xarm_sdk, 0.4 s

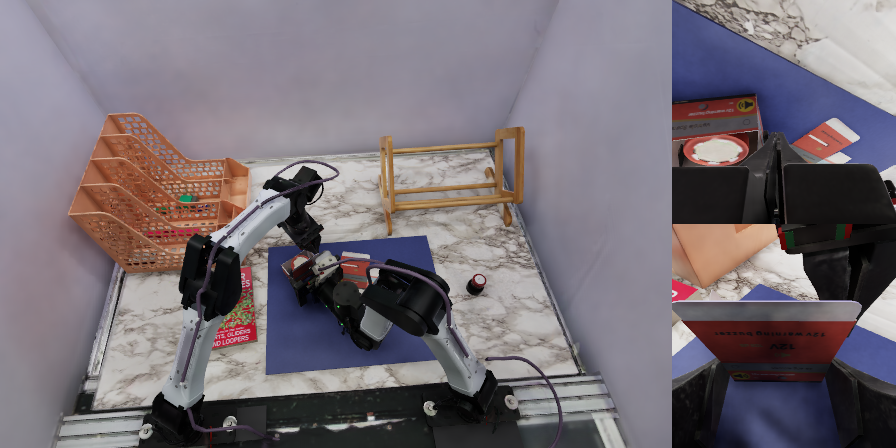R 340 42 35, 81 58 -6, 58 -81 -1, 81. L 401 20 53, 13 -11 -99, 55 -82 16, 0. Camera -127 -18 934, 56 -2 -83, -7 -100 -2
right.set_servo_cartesian([340.1, 42.0, 34.9, -175.1, -86.4, 30.7])
right.set_gripper_position(782)
left.set_servo_cartesian([400.7, 20.3, 53.4, 170.7, -2.8, 34.5])
left.set_gripper_position(0)

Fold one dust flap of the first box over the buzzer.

right.set_servo_cartesian([336.9, 45.4, 32.0, -170.1, -85.7, 27.1])
right.set_gripper_position(671)
left.set_servo_cartesian([387.8, 37.5, 74.5, 166.9, -3.3, 34.1])
